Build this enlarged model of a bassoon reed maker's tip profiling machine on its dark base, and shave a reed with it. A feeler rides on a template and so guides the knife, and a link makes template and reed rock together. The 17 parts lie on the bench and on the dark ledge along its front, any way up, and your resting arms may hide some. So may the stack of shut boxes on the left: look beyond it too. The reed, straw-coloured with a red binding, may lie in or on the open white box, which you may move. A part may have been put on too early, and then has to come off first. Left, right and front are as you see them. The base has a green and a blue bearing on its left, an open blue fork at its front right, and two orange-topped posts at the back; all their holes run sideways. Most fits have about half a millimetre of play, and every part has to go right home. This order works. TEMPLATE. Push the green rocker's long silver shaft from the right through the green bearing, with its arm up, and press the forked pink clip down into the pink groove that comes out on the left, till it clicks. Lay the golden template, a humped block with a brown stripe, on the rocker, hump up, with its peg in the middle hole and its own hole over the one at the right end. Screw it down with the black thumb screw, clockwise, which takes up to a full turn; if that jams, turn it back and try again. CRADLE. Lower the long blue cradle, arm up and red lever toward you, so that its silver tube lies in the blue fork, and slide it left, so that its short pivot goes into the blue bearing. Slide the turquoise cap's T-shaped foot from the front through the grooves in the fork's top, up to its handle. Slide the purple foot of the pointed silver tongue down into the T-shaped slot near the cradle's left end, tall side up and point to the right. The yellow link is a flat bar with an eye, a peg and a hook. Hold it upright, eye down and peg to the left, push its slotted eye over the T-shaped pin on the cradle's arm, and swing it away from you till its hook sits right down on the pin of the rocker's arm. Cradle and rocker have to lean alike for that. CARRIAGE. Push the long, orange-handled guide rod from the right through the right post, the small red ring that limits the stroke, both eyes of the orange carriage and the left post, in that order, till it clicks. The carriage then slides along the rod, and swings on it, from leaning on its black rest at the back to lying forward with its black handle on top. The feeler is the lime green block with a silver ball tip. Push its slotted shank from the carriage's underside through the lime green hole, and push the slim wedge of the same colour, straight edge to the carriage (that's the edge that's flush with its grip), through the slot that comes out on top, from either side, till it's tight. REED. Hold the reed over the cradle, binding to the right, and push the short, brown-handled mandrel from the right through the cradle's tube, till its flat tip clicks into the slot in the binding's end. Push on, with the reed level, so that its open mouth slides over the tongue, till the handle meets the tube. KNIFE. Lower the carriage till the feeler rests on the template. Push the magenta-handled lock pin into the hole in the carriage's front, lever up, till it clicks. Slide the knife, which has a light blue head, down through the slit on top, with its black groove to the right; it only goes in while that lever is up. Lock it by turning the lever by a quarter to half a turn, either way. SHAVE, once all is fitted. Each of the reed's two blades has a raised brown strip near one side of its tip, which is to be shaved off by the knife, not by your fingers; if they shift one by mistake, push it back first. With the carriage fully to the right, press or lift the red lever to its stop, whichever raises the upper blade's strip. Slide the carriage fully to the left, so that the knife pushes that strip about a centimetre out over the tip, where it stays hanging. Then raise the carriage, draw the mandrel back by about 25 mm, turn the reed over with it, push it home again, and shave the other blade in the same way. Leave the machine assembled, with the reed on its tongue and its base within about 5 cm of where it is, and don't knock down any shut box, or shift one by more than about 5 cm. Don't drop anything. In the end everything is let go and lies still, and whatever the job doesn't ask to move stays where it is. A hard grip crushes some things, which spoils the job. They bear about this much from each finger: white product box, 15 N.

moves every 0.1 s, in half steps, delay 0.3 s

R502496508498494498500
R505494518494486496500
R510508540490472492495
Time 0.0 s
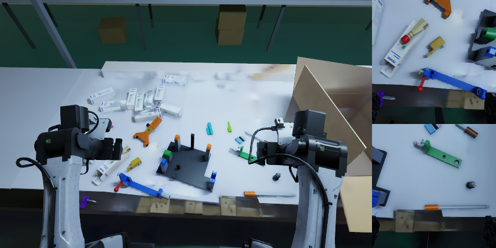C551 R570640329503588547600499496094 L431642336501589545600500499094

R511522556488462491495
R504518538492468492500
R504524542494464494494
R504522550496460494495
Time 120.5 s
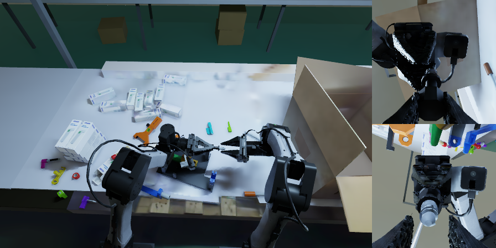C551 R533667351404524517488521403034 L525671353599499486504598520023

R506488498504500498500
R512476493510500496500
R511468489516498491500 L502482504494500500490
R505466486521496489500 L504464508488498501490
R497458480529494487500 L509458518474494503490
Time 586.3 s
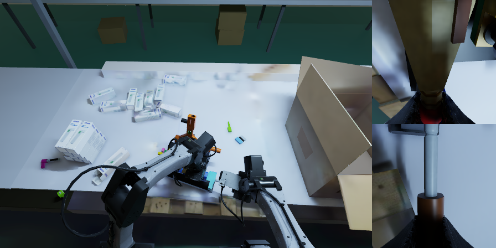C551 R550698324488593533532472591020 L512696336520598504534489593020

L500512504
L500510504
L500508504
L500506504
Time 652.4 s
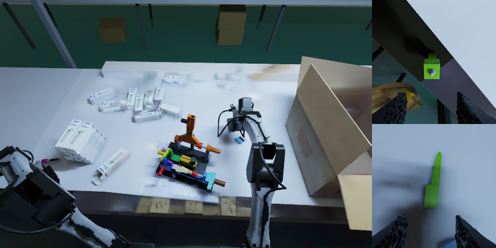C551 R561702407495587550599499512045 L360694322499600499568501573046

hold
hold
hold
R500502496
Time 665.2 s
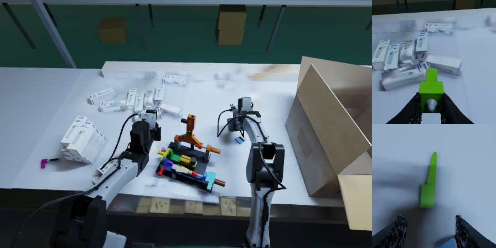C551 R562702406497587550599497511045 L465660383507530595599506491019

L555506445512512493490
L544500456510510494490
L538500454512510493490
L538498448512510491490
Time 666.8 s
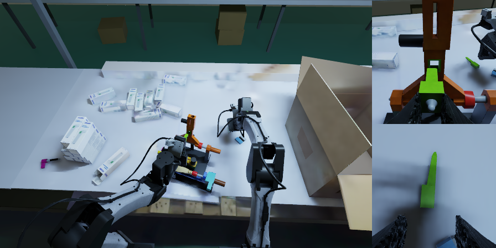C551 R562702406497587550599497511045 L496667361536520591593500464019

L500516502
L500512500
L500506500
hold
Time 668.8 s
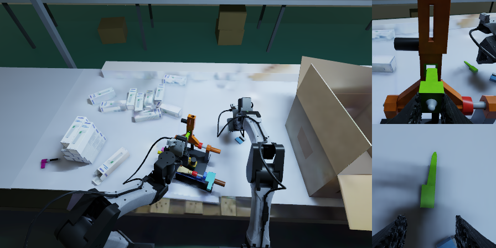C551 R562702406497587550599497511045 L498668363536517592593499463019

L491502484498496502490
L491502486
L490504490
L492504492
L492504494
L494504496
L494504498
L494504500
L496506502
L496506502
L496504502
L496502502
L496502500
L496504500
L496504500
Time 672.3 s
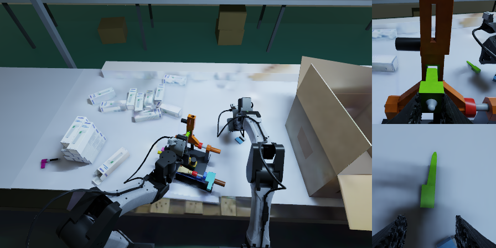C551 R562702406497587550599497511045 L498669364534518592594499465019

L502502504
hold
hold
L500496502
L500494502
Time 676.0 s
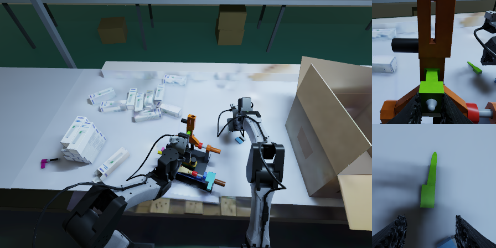C551 R562702406497587550599497511045 L499669367534519592594499465019

L507500514
L507500514
L507498514
L507500514
L507500514
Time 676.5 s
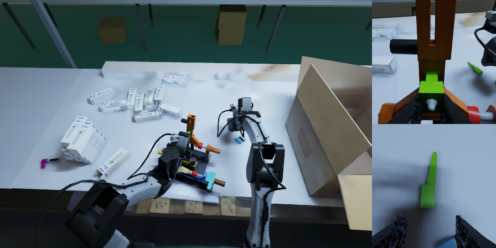C551 R562702406497587550599497511045 L500670368534519592594499465019

L507498514
L507498514
L507500514
L504498510
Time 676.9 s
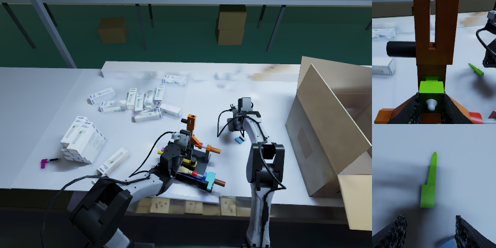C551 R562702406497587550599497511045 L501670371534519592594499465019

L502496506
hold
hold
hold
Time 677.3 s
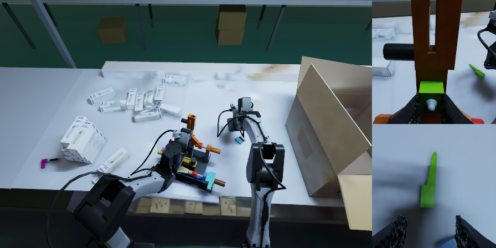C551 R562702406497587550599497511045 L501671373534519592594499465019

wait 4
L500498500502500500521
L502498500502500500521
L502498500502500500517
L500508498
L498518496
L498518496
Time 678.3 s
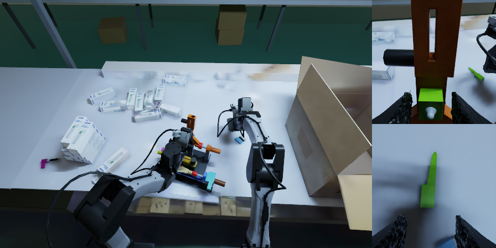C551 R562702406497587550599497511045 L502669373535517592594499465038

L493514482
L489512473
L486512465
L486506467
L486492469
L488488469
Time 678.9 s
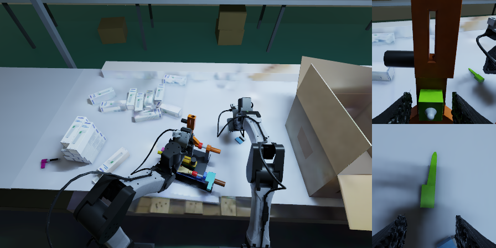C551 R562702406497587550599497511045 L501670373535517592594499465038

L488494465
L488496465
L488498465
L488498467
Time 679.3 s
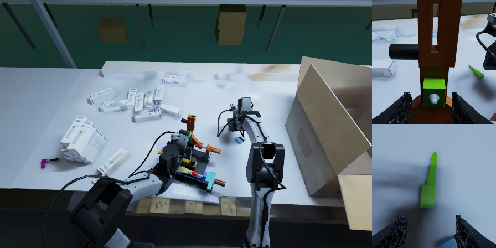C551 R562702406497587550599497511045 L500669370535517592594499465038

L491500472
L493502478
L491506482
L491506482
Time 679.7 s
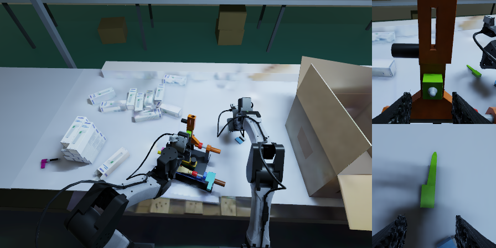C551 R562702406497587550599497511045 L499668368536516592593499464038

L491506482
L491506482
L491504486
L494504492
L496506496
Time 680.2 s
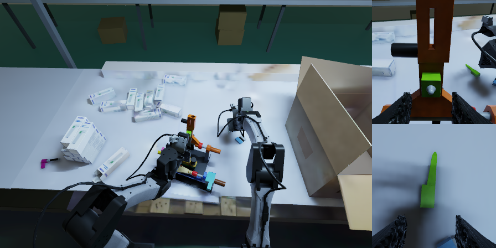C551 R562702406497587550599497511045 L499668366536517592593499464038

L498504498
hold
hold
hold
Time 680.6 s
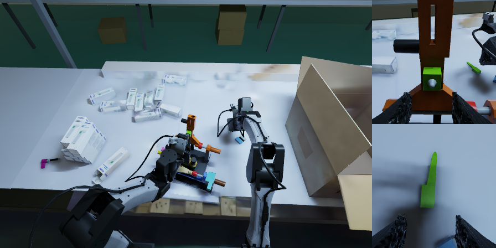C551 R562702406497587550599497511045 L498669365535518592594500465038

hold
R502476494 L491482484
R501452486 L482464467498502502500
R499464472498504504500 L463474484493508516500
R494472464500506506500 L450496510485516529500
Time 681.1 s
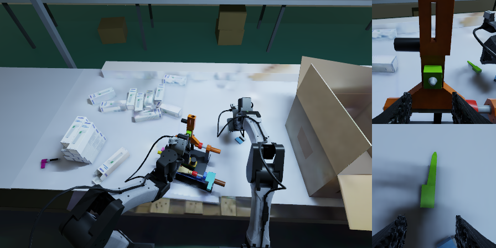C551 R562702406497587550599497511045 L498669365534519592594500465038

R493496478500508506500 L440536533474524539500
R494520502502506506500 L440550541468532542500
R495520520506504504500 L469534524475534529500
R495522516 L472530509477538521500
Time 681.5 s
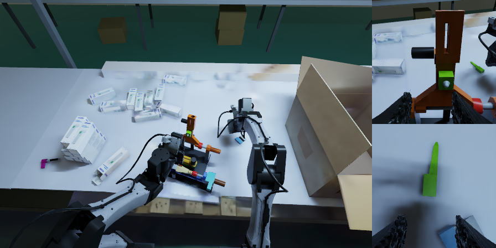C551 R561702402497588547599498510045 L490664363533522592594505465038

R494526508 L464536500475542517500
R494528502 L452534502475540515500
R494528500 L446526493478540507500
R494528500 L453526478478544501500
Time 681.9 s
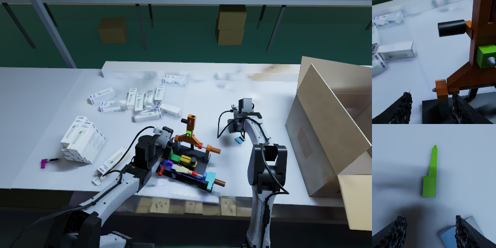C551 R562701403497587550600498509045 L479669368537539585589512456038

R494526502 L450532466478546495500
R494526500 L473522471482540493500
R494522500 L478512463487540487500
R496514498 L478506459491536482500
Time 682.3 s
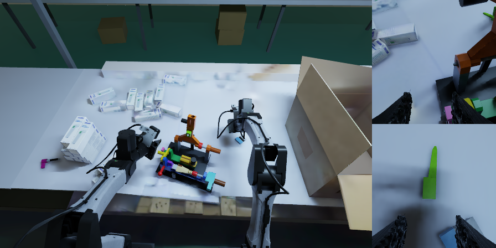C551 R561701404497587550600498508045 L465672367543549576583511445038

R498506500 L472502459495534478500
L474496463497530478500
L492494468497528480500
L499492472499524480500
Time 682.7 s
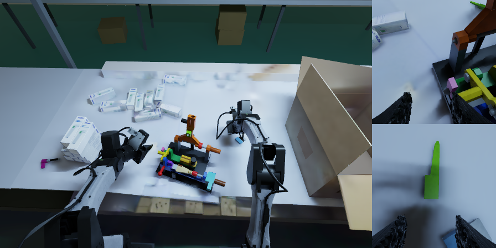C551 R561704403497587549600499508045 L456674362553551568577505436038

L499490478499522480500
L495488482501518482500
L495490484499516482500
L497488486499514482500
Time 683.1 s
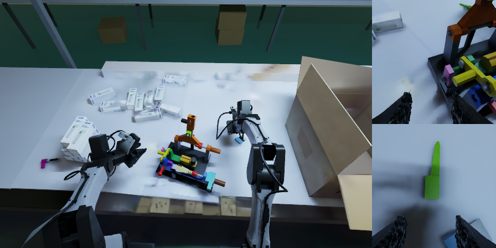C551 R561704403497587549600499508045 L452674358561548564573500431038

L497488486499514482500
L495488486499514482500
L497490488499512484500
L502490494499512486500
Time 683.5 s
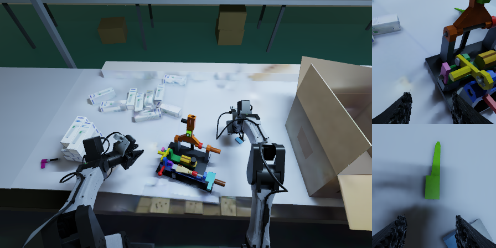C551 R561704403496587549600500508045 L450673356564544563571498429038

L506492496499510488500
L506492498499510488500
L504492500497508488500
L504494500497508488500
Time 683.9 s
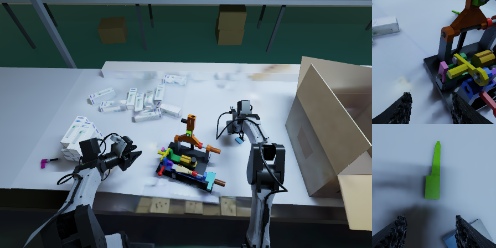C551 R561704403496587549600500508045 L448672354566542562569497428038

L504494500498508490500
L504494498500506492500
L504496498
hold
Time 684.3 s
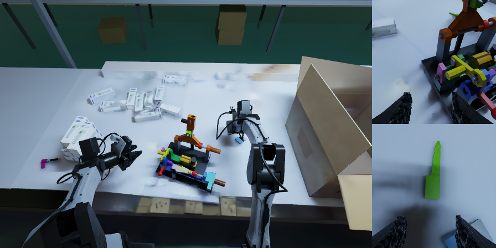C551 R561704403496587549600500508045 L449672354568541560568495427038

hold
hold
hold
R500514510500500500495
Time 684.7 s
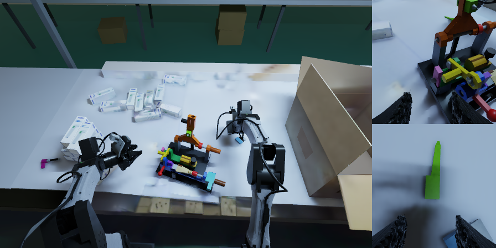C551 R561704403496587549600500508045 L449671354571539559566493425038

R499528518500500500495
R499536526500500500494
R498526532
R498506536508500500500
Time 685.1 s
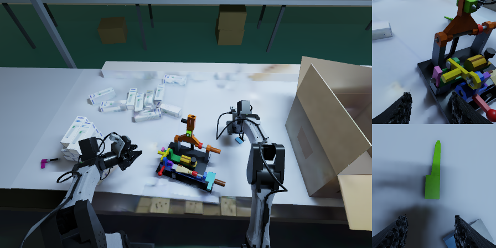C551 R561706403496588548600500508042 L449671354571539559566493425038

R498492536512500499500
R496488536512500499500
R496490532510500500500
R495492530508500500500
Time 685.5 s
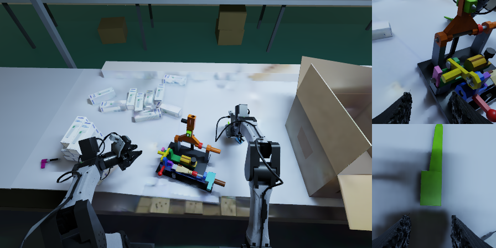C551 R561715405496590544600500508038 L449671354571539559566493425038

R495494528508500500500
R495494526508500500500
R495492522508500500500
R495492518
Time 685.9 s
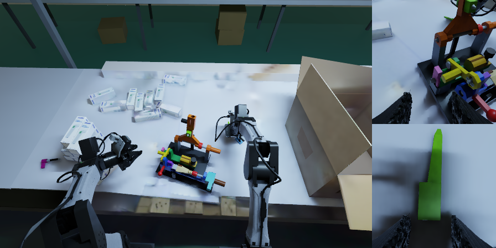C551 R561717407496589546600500508038 L449671354571539559566493425038

R495492514
R495492514
R497492512
R497492512
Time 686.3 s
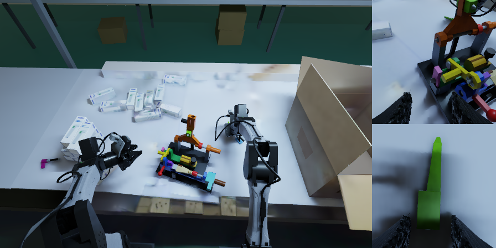C551 R561717409496588547600500508038 L449671354571539559566493425038

R496494510
R496494508
R498494506
R500494504
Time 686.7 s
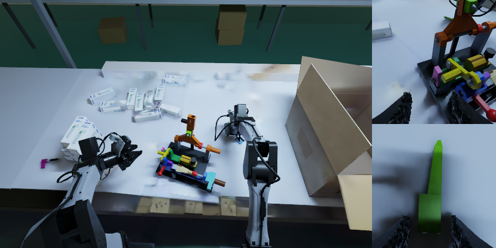C551 R560717409496588548600500508038 L449671354571539559566493425038

R502494504
R504494502
R504496502
R504498500
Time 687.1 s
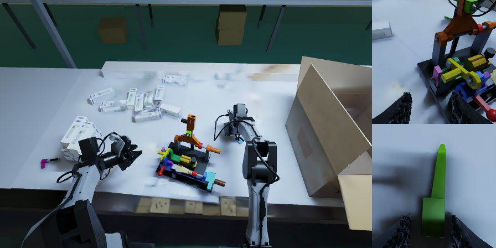C551 R560717410496587548600500509038 L449671354571539559566493425038

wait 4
R502498500500502500462
R502498500500500500462
R502498500500500500484
R502498500500500498484
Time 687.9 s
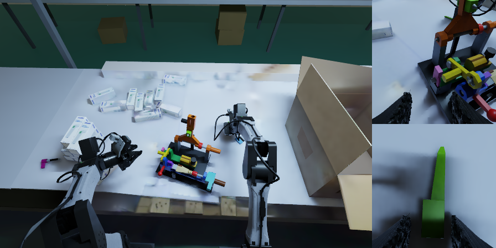C551 R560716410496587549600500509028 L449671354571539559566493425038

R502498500500500498484
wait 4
R500482500 L485480489498500500500
R502466500 L471460477494498498500
R498438498 L477448479484496491500
R494420492498498500490 L497446478473496481500
R493428488 L517462477471500479500
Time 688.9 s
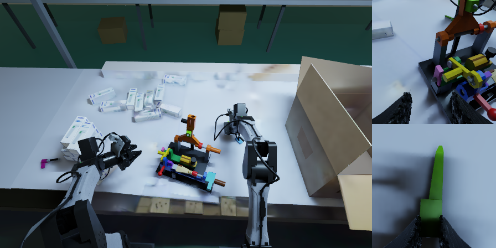C551 R560715411496587549600500508017 L447671354570539560567493426038

R475424481498494504490 L523472479467498476500
R457418476500490506490 L525476481465496474500
R443402477504486510490 L525476485463494472500
R443398483508486510490 L523482487469496477500
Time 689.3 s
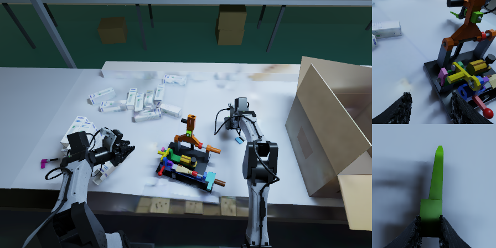C551 R560707413496586551600500508017 L443663354568542560570487430038

R437384485515484511490 L523484489467496478500
R435380483515484513490 L524484491465494478500
R431380477515482513490 L526480493463492476500
R441402477511484513490 L524484491469494481500
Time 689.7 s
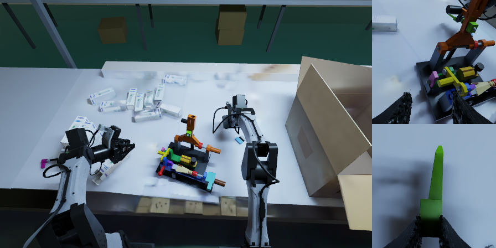C551 R555702411492587550599502512017 L444660354570543558571473435038

R439402473511484513490 L522486491467492482500
R436400469511482513490 L522486493465492482500
R430390465513482515490 L522484493463490480500
R438400469513484513490 L520488491469492483500
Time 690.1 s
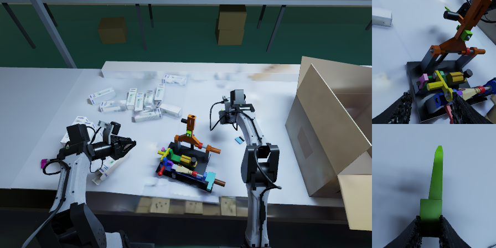C551 R547691411486583554598505518017 L446657355571544555570459442038

R436398465513482513490 L520488491467492484495
R436402459511482515490 L522486491465492484495
R432400453511480515490 L526482493463490482500
R442414457509482514490 L522488491469492485500
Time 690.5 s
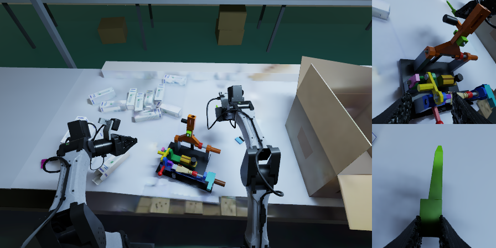C551 R540681409479580557597508525017 L448654355572545553570448450037

R442412451509482514490 L521490489467490484500
R441412447509480516490 L521488489465490484500
R435408441509478516490 L526484491463488482500
R443420447507482514490 L522486491469492485500
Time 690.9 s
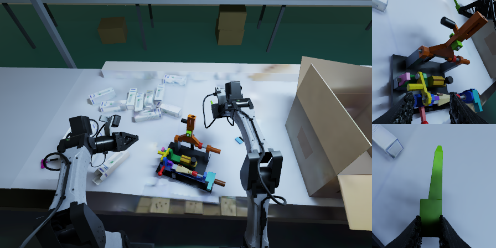C551 R533671406472576559594511531017 L450652356572547551568438460034

R443422441507480514490 L521488489467490486500
R443424437505480514490 L521488489465490486500
R439418431507478516490 L525486489463488484500
R449428438505480514490 L521488489469492487500
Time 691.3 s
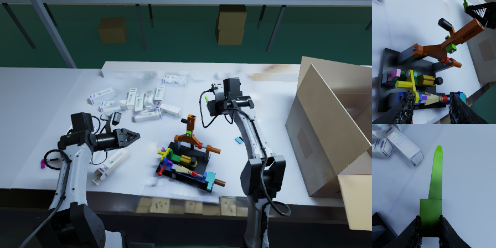C551 R526661403464571561591513538017 L452649356573548549565430472034

R447428433505480514490 L521490489467490488500
R446430429505478514490 L521488489465488488500
R440424421505476516490 L525486489463488486500
R448434428505480514490 L521488487469490487500
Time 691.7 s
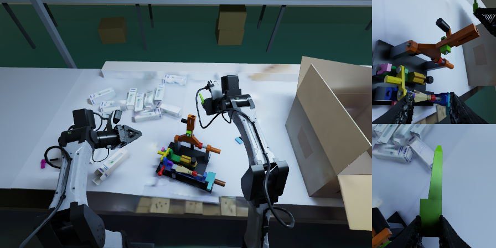C551 R519652398457567560588516545017 L454647356573550547562423484034

R448436422503478514490 L521490487469490487500
R450442418501476514490 L523490487465488488500
R444442411501474514490 L527486489463488488500
R452452422499478512490 L523488489469490489500
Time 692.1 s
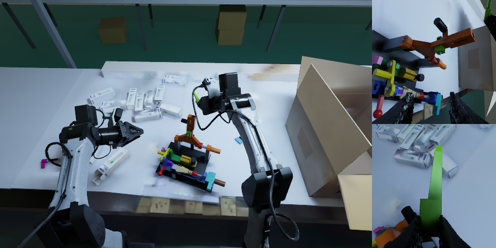C551 R512643391449562559583518553017 L456645356573551545558419497034

R452452416499476514490 L521492487469488489500
R452454410497474514490 L523494487465486490500
R447450400497472514490 L527490489463486488500
R454456412497476512490 L523490489472490491500
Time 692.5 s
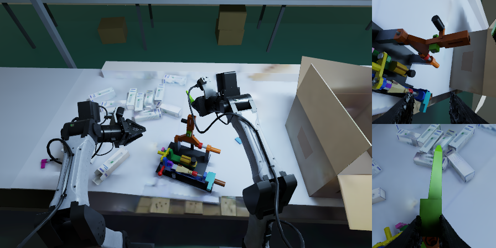C551 R505637384441559556577520560017 L458642357574553542554416510034

R451470406493474512490 L526500493476492493500
R449488402487470513490 L532510494478492495500
R445498395481468513490 L538514500480494495500
R445522403472468509490 L528512501486496497500
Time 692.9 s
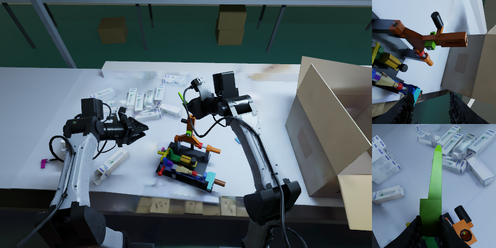C551 R499631376434556550570523567017 L461641357574554540549416523034

R450544414466472506490 L514510501492496498500
R458556428464476504490 L504512502494496498500
R465570438464480502490 L504512500
R469574447464482500490 L506512498
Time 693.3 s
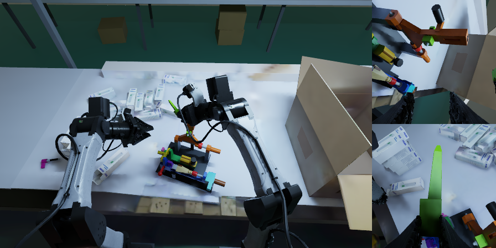C551 R491632366427557537561531573017 L466641356574555538547417530034

R474572453464484500490 L506510496
R476564459468486500490 L506508496
R480556463470488499490 L504504496
R482550463474488501490
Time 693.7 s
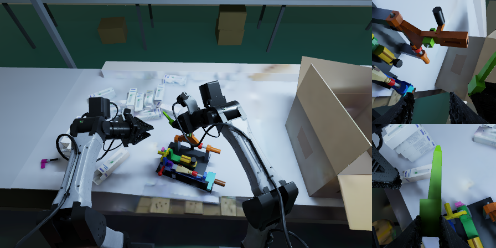C551 R487640360425561525556539573017 L466642357574556538546417532034

R484544463476490501490
R484540463476490501490
R484538465478490501490 L502496498
R484538465476490501490 L502496498
